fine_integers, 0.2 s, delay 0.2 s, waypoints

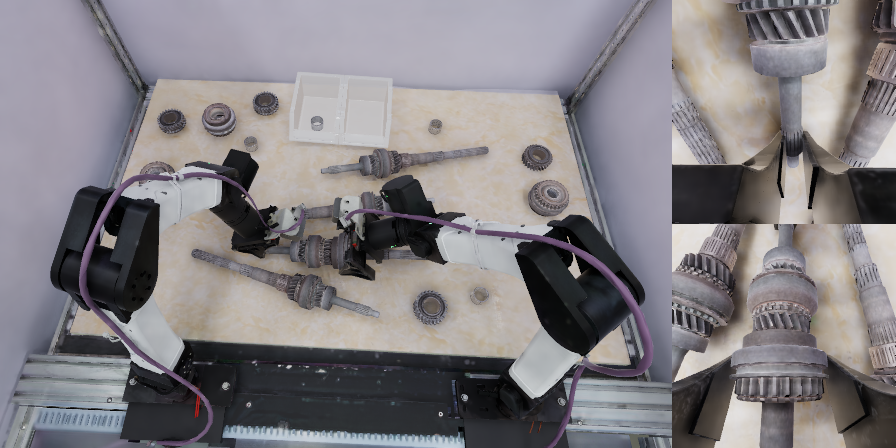R 266 11 51, 2 84 -54, 100 -3 -2, 84. L 278 186 18, -11 -46 -88, -99 8 8, 17. Camera -81 16 840, 46 2 -89, 4 -100 0
26578,1105,5112,-16486,-15744,-8820,8388,27807,18579,1794,18560,-19723,3790,1710

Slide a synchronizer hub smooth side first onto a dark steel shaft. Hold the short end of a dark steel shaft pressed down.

26439,1142,4971,-16587,-15751,-8730,9080,27808,18585,808,18800,-19503,3575,0
